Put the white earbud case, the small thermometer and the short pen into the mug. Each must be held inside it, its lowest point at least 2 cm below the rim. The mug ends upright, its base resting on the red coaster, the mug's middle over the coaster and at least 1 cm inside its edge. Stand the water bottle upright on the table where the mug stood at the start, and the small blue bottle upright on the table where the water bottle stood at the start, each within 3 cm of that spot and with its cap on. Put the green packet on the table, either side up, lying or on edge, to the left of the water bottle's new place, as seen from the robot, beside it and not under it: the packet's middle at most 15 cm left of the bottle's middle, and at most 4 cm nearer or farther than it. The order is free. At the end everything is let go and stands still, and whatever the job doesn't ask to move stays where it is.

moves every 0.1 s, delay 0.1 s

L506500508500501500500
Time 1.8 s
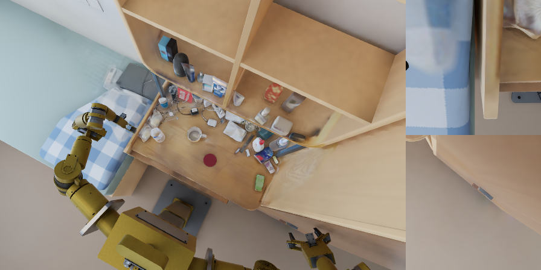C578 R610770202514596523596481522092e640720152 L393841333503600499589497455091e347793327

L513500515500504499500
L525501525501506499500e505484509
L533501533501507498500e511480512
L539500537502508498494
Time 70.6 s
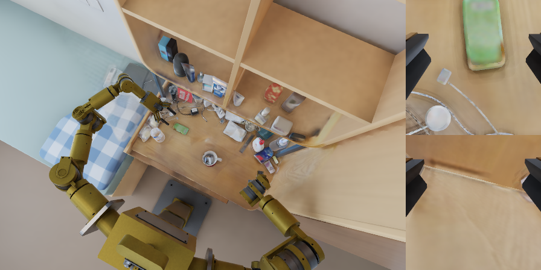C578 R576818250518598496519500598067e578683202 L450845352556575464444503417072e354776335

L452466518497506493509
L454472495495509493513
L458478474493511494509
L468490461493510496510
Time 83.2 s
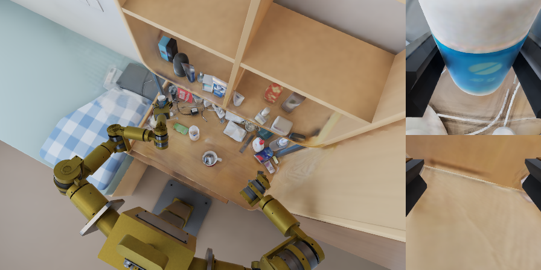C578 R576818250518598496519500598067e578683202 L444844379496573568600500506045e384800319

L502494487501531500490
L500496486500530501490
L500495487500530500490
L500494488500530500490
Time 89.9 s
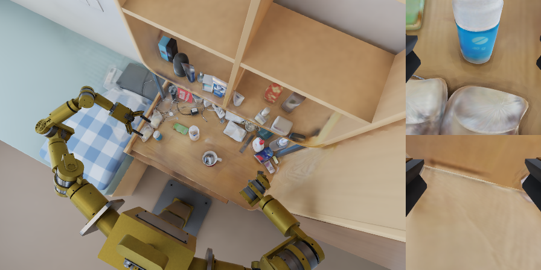C578 R576818250518598496519500598067e578683202 L423838330560574470455500411079e313778318

done
